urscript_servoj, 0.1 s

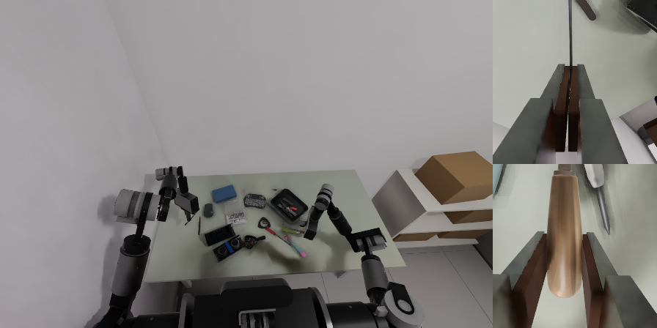R joints 158 -69 -123 -98 68 138 -9, 413 -326 77, 0 0 -100, 91 -41 0, 17. L joints -47 108 106 -81 -22 -81 -128, 501 304 129, -34 2 -94, -60 -78 20, 1. Camera -40 27 1152, 67 -4 -74, -5 -100 0
servoj([2.7539, -1.2125, -2.1525, -1.7104, 1.1833, 2.4102, -0.1590]) # right
rq_move(197) # right
servoj([-0.8167, 1.8830, 1.8546, -1.4057, -0.3768, -1.4086, -2.2425]) # left
rq_move(252) # left

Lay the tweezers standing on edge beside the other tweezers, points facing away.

servoj([2.7538, -1.2336, -2.1558, -1.7112, 1.1796, 2.4158, -0.1426]) # right
rq_move(255) # right
servoj([-0.8116, 1.8816, 1.8597, -1.4115, -0.3895, -1.4021, -2.2644]) # left
rq_move(255) # left
